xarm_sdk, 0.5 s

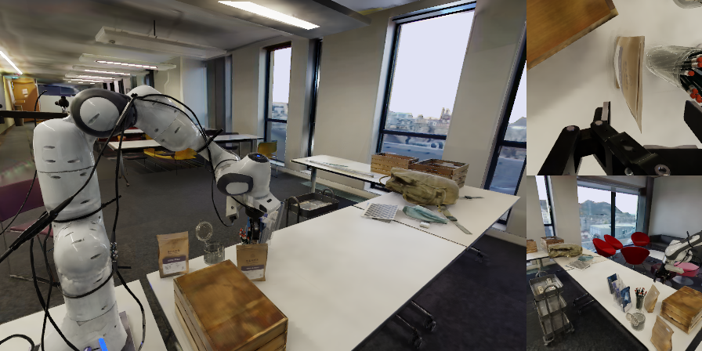R 529 -4 239, 14 24 -96, 48 83 28, 74. Camera 14 -739 717, 58 77 -26, 80 -59 3
arm.set_servo_cartesian([529.0, -3.6, 238.7, 163.8, -0.1, 150.3])
arm.set_gripper_position(720)

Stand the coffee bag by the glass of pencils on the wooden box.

arm.set_servo_cartesian([536.2, 10.7, 193.8, 163.7, -0.2, 150.4])
arm.set_gripper_position(384)
